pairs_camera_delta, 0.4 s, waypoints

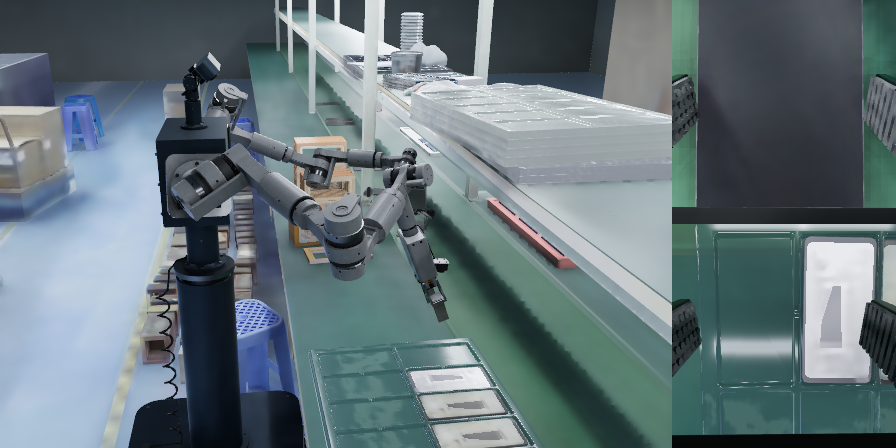R 224 189 1484, 34 86 37, 14 34 -93, 79. L 275 7 2381, 12 71 70, 96 9 -26, 81. Camera 829, 0 -94 -34

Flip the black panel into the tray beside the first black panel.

R: position x=-1 y=+2 z=+2 rotation rx=+0.0 ry=+0.2 rz=+0.1 grip=+1 | L: position x=+0 y=+1 z=+0 rotation rx=+0.1 ry=-0.1 rz=+0.6 grip=-6
